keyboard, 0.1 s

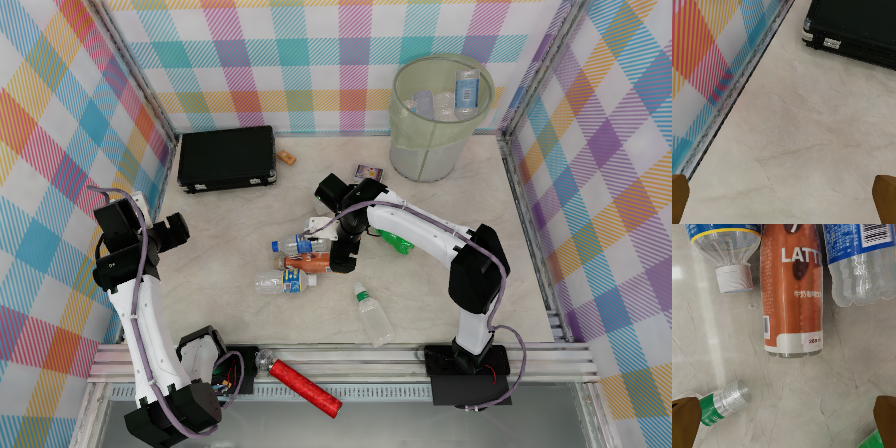R -3 831 403, -22 98 1, 8 0 100, 87. L -417 717 392, -30 70 64, 91 0 42, 91. Camera 970, -1 87 50, 100 2 0

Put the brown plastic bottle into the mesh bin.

R> a2 f12
